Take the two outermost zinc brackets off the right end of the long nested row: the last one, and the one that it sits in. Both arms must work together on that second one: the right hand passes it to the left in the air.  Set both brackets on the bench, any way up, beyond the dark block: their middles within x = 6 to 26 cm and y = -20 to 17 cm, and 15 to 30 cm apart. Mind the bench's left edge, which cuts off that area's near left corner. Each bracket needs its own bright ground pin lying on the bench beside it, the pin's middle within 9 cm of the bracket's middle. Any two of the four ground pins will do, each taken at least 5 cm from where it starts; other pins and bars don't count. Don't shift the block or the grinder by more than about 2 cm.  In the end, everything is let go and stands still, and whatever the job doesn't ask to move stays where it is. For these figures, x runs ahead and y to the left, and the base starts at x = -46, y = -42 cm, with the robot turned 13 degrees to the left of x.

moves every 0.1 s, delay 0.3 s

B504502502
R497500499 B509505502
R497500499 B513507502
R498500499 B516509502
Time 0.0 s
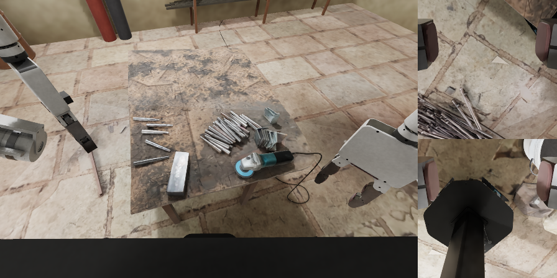C554 R612653307498600493566496425101e666598288 L393626343501600491575493434102e365583316 E500554

R498500499 B516509502
R497500499 B517509503
B516509503
B517509503
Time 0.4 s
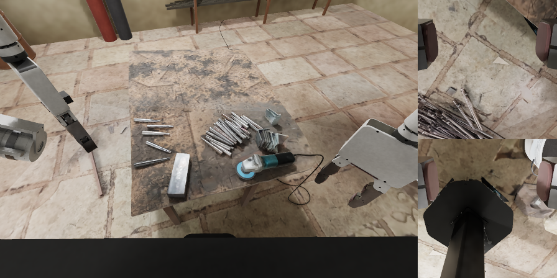C554 R611653308498600493566496425101e665598289 L392626344501600491575493434102e365583317 E500554

B517510503
B517510503
B517510503
B517510502
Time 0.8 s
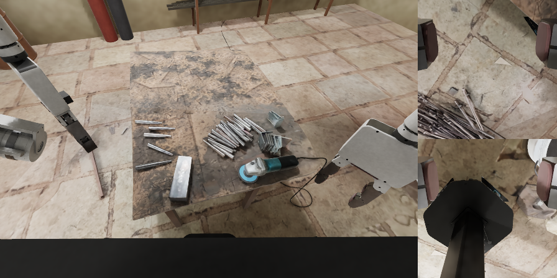C554 R612651308498600493567496426101e667596289 L393624340501600491575493435102e366581313 E500554

B517509502
B517509503
B516509503
B516510503
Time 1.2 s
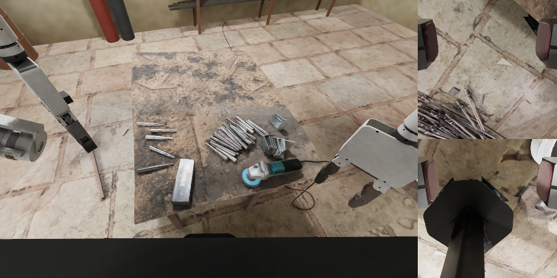C554 R606656309498600493567496426101e661601290 L387629344501600491575493434102e360586317 E500554

B516510503
B517510503
B517509503
B517509503
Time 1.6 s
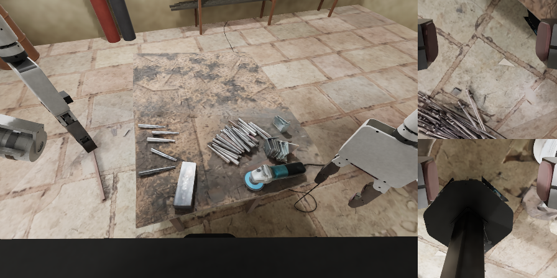C554 R610654307498600493567496426101e665600288 L391627342501600491575493434102e364584315 E500554

B517509503
B517510503
B512507502
B508505501
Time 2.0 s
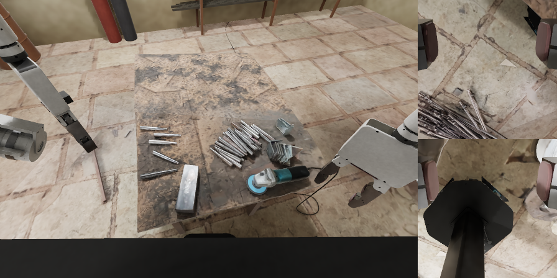C554 R608652309498600493566496425101e663597289 L389625345501600491574493434102e362582318 E500554

B504503501
hold
hold
hold
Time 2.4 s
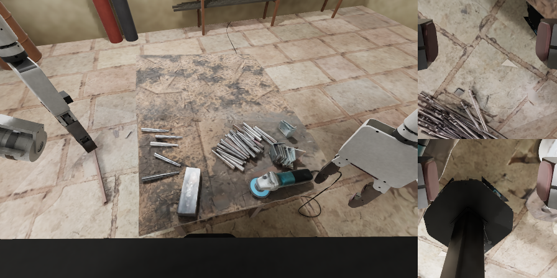C555 R608656304498600493566496425101e662601284 L389629341501600491574493433102e361586314 E500554

R500500503501497500500 L502502503501499500500
R499501506502493501500 L505504506501498500500
R497502513503485501500 L511510513503496499500e485496495
R495503519505479502500e495505502 L516514520505494498500e483498494
R493504523507474503500e496507499 L519520526506492499500
R491506527507469503500 L525524532507490499500
